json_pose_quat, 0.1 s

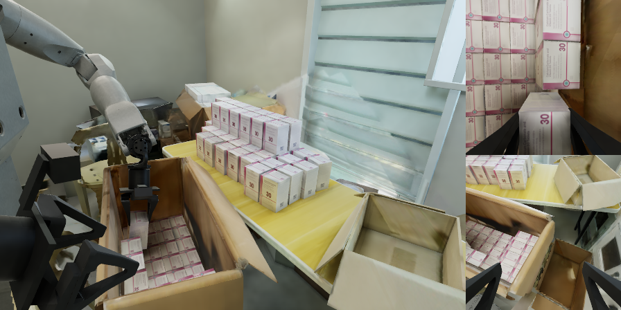R 350 -405 220, 76 37 -53, 44 -90 -1, 89. L 358 2 -33, -12 -39 -91, -98 -8 17, 49. Camera 407 -699 457, 28 87 -40, 95 -30 0
{"right": {"position": [0.350, -0.405, 0.220], "rotation": [0.112, -0.853, -0.195, -0.471], "gripper": 0.089}, "left": {"position": [0.358, 0.002, -0.033], "rotation": [0.190, 0.731, -0.650, 0.083], "gripper": 0.049}}

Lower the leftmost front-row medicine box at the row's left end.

{"left": {"position": [0.351, -0.004, -0.043], "rotation": [0.192, 0.732, -0.648, 0.083], "gripper": 0.043}}
